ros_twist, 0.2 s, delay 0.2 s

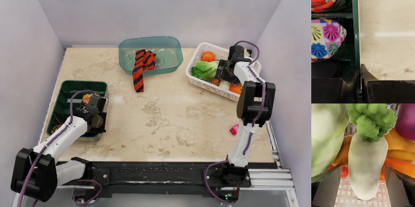R 488 -361 65, 45 -15 -88, -31 -95 1, 74. L 202 265 66, 35 7 -94, -5 -99 -9, 3. Camera -154 6 977, 48 0 -88, 1 -100 0

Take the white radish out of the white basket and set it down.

right_twist: {linear: {x: 0.000, y: -0.001, z: -0.002}, angular: {x: 0.00, y: 0.00, z: 0.00}}
right_gripper: {position: 0.073}
left_twist: {linear: {x: -0.029, y: -0.003, z: 0.001}, angular: {x: 0.00, y: 0.00, z: 0.00}}
left_gripper: {position: 0.000}
